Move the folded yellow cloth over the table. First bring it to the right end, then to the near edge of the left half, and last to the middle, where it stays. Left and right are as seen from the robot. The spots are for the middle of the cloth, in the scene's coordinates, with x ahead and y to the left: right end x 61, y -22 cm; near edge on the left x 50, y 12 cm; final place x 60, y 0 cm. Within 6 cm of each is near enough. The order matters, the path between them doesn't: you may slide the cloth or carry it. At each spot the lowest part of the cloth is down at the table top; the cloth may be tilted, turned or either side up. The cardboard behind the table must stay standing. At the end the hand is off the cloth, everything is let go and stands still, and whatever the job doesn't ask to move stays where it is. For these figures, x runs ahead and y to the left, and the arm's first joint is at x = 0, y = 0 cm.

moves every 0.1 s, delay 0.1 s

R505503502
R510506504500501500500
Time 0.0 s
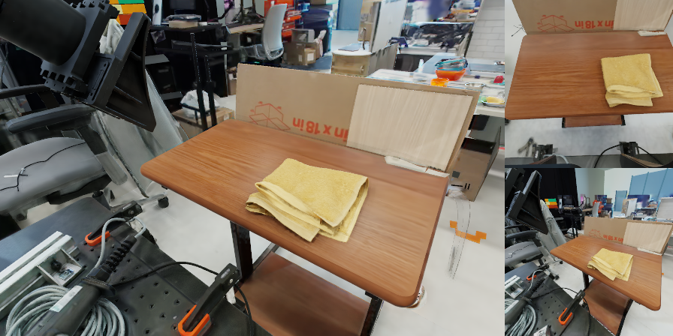C533 R460533332546570555577500436073

R522513508500502500500
R533521512499503500500
R538529516498503501500
R539531519498503501500
R539527520500502500500
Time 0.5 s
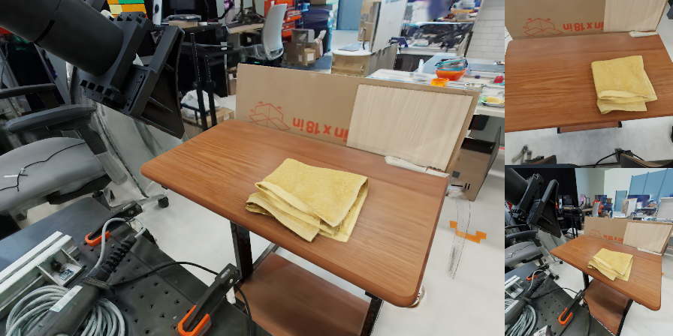C533 R470538334549570552573500432073

R541524520501502499500
R531517516
R530519516501501500500
R531521517500501500500
R538527520500501501500
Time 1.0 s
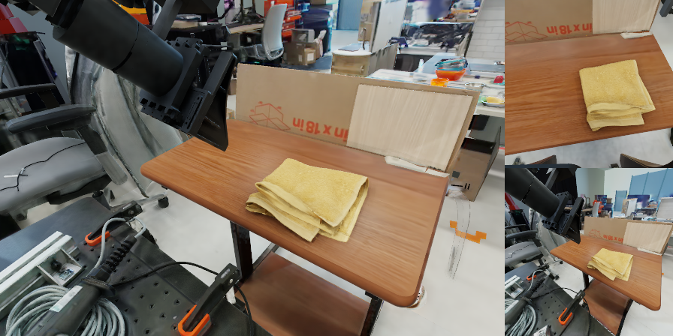C533 R482544339552569550570500428073

R529525514
R528527513499501501500
R529526514499501501500
R537528518500502501500
R529527512
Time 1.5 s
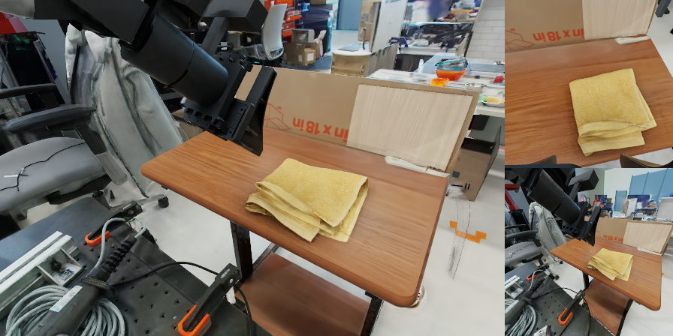C533 R495551345554568549567500426073

R528530510499502502500
R529530511498502502500
R537532516499503501500
R528530511499503502500
R524531508498503502500
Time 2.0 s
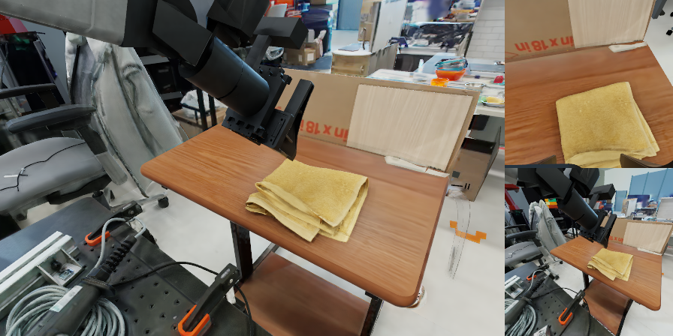C533 R508557350557567548564500423073

R521529506498503503500
R523527508498503502500
R520528506498503503500
R516529503498503503500
R513528501498503504500
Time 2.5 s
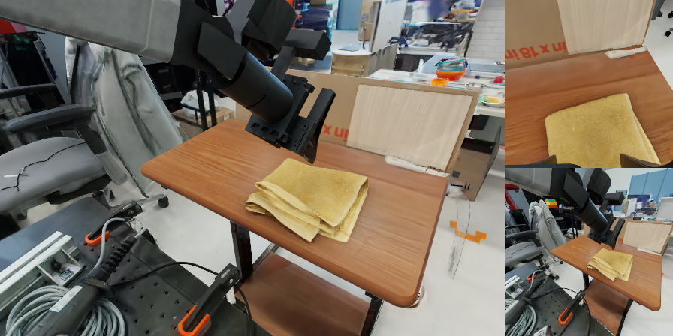C533 R516561354558567547563500422073

R510527500497503504500
R509526500497503504500
R507526500497503504500
R507528499497503504500
R507530498497503504500
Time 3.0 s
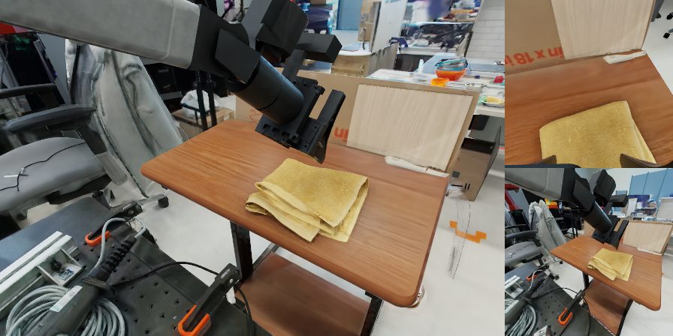C533 R520562356559566547562500422073

R506529497496503505500
R504527496497503504500
R503524496497503504500
R500524495497503504500
R500524495496502504500
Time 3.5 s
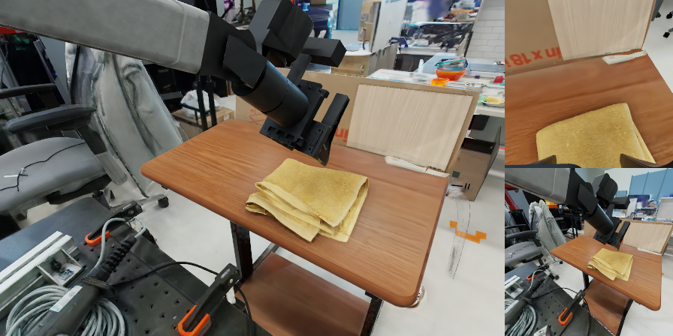C533 R521564356559566547562500422073

R500524495496502504500
R500522495497502504500
R500517496497502503500
R500507497
R499501498
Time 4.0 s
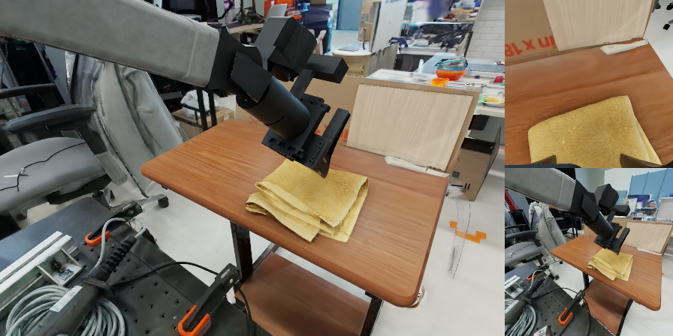C533 R522569355558569544560500420073

hold
R498499500
R498499500
R498499500
R498499500
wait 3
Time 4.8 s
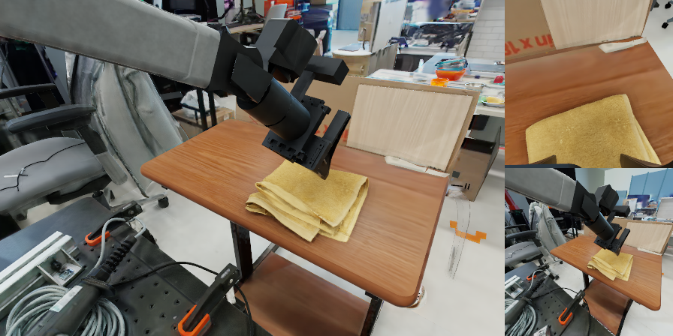C533 R522570355558569543560500420073

hold
R500502500
R501506500
R503518500
R504530501
R506543502
R506553501
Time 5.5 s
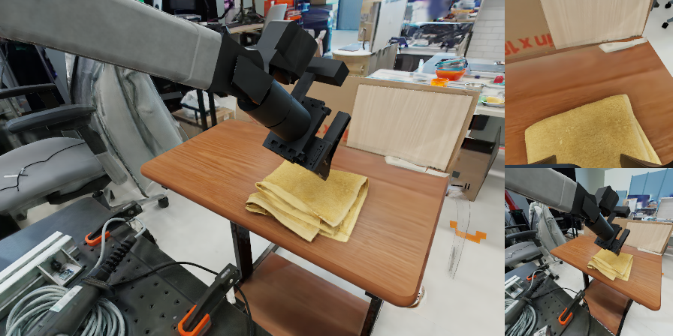C533 R522571355558569543560500420073

R505555499
R505550499501500500500
R506540496501501500500
R504541492499501503500
R512541483497503505500
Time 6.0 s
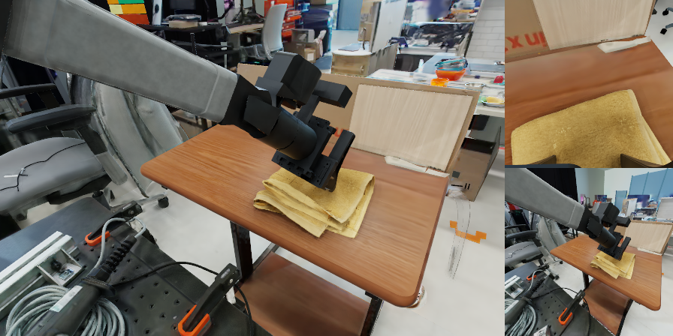C533 R527579357562564545559499419073

R522541476496505507500
R526541473495506508500
R528541468495507509500
R524541467494506511500
R523541469494506512500
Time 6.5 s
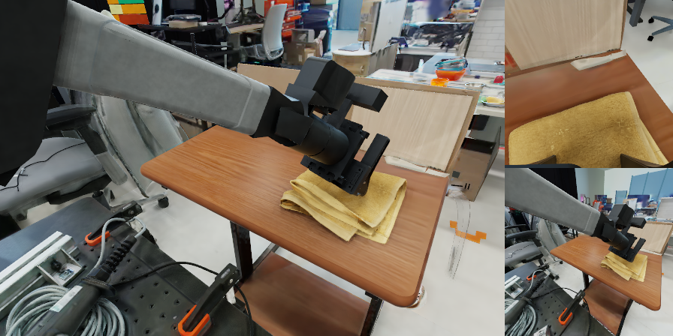C533 R542579353568560542553499415073

R510542475494504512500
R504542478494503512500
R501542480494503512500
R489542487494500512500
R476542491494498512500
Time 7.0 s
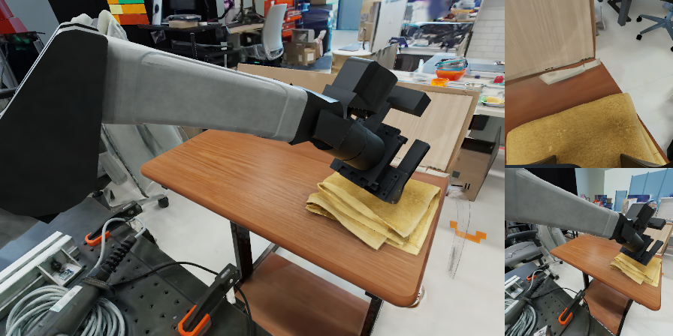C533 R553579348570560538548500412073

R458542498494495512500
R444542503494492512500
R434542507493490513500
R442541508493490513500
R441541512493489512500
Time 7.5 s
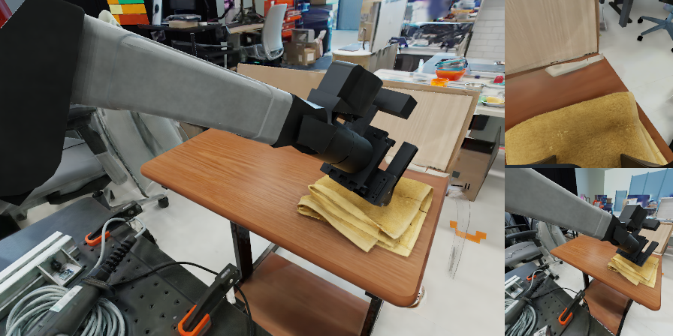C533 R546579348570560539550499413073

R437540513493488512500
R428540514493487513500
R437540512493488513500
R449539508493490513500
R447539506494490512500
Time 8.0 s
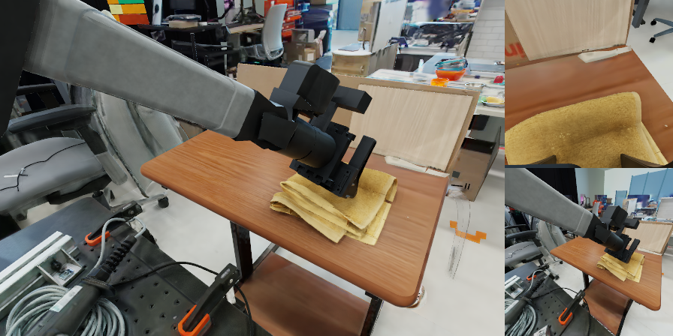C533 R534580354567560544557497418073

R438539507494489512500
R440538506493489513500
R435538511493488513500
R445538506493490513500
R438538505493489513500
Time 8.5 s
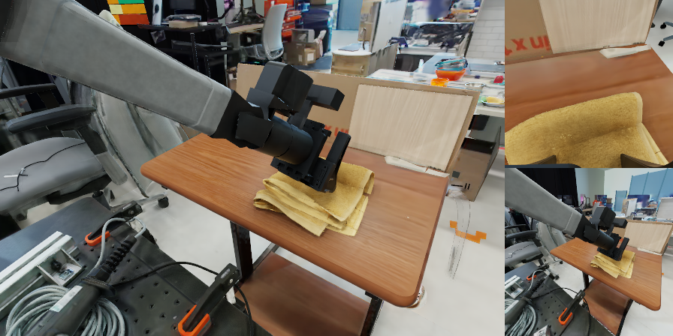C533 R526580358565559548562497421073

R432538508493487513500
R438537504493489513500
R434537507493488513500
R444537502493490513500
R438537503493489512500
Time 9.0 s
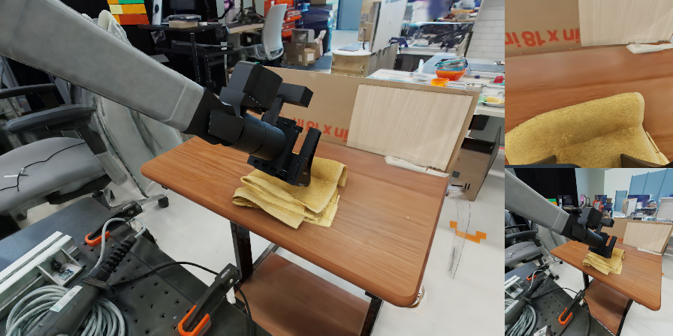C533 R514580363561560553567496426073

R432536505492487512500
R425537507492486512500
R435536503492488512500
R448536497492491512500
R448535496492491512500
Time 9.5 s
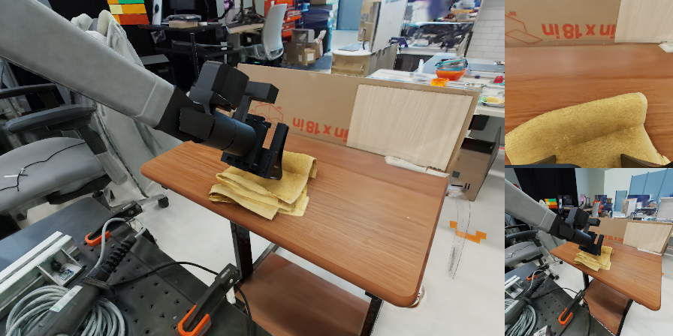C533 R501580369555560558574496433073

R439535498492489512500
R426535503492487512500
R434535501492488512500
R448535495492491512500
R449534493492491511500
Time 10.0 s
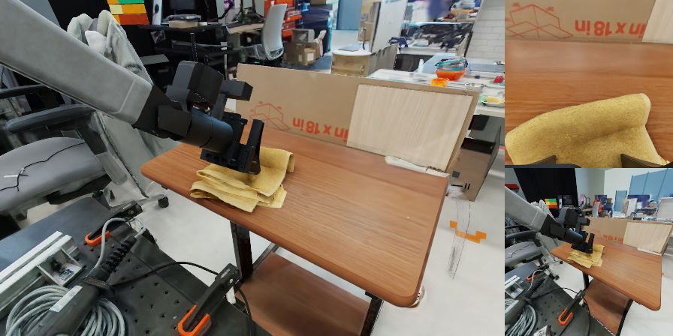C533 R490580375550560562580496440073

R441534494491490511500
R428534500491488511500
R435534497491489511500
R449534491491492511500
R451534489491492511500
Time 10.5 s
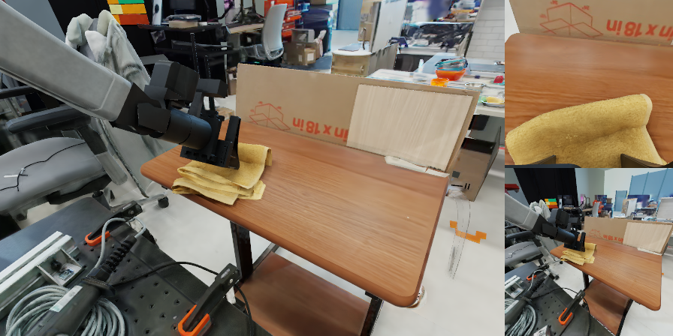C533 R478580380545560566584495447073

R444534491491491511500
R431534496491488511500
R437534494490489511500
R450534489490492511500
R453534486490493510500
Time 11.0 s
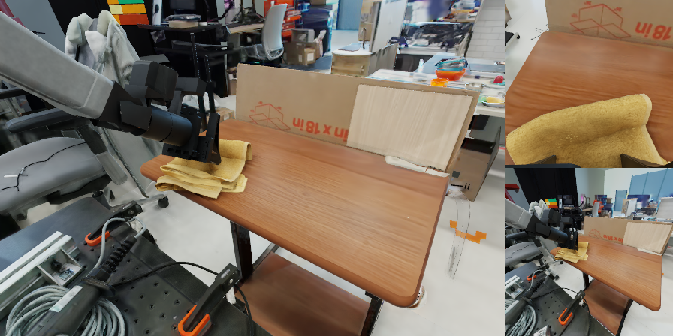C533 R467580385540560570588495453073

R448534487490492510500
R455534487490493510500
R465534485490495511500
R491534480490499511500
R510534477490503511500
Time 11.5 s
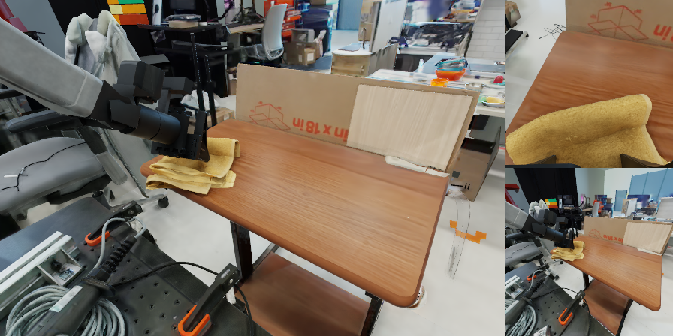C533 R461580387537560571590495457073

R519533478490504511500
R531534478490507509500
R534535478490507508500
R533535479490507508500
R518536480490504509500
